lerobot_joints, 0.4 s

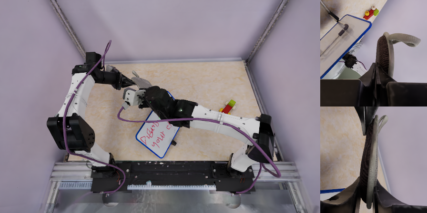R joints 67 95 87 -14 31 -45, 296 90 298, 78 53 -35, 55 -30 78, 12. L joints 2 95 91 -59 52 -58, 357 168 274, 30 -78 -55, 59 -31 75, 0. Camera -108 19 861, 49 4 -87, 0 -100 -4
{"right_j1.pos": 66.6, "right_j2.pos": 95.5, "right_j3.pos": 86.6, "right_j4.pos": -14.0, "right_j5.pos": 31.1, "right_j6.pos": -45.5, "right_grip.pos": 14, "left_j1.pos": 2.1, "left_j2.pos": 95.4, "left_j3.pos": 91.5, "left_j4.pos": -59.0, "left_j5.pos": 52.3, "left_j6.pos": -57.8, "left_grip.pos": 0}

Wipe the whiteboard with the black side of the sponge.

{"right_j1.pos": 66.3, "right_j2.pos": 95.4, "right_j3.pos": 87.2, "right_j4.pos": -15.1, "right_j5.pos": 30.9, "right_j6.pos": -45.4, "right_grip.pos": 57, "left_j1.pos": 2.1, "left_j2.pos": 95.1, "left_j3.pos": 91.7, "left_j4.pos": -58.3, "left_j5.pos": 52.7, "left_j6.pos": -58.0, "left_grip.pos": 0}
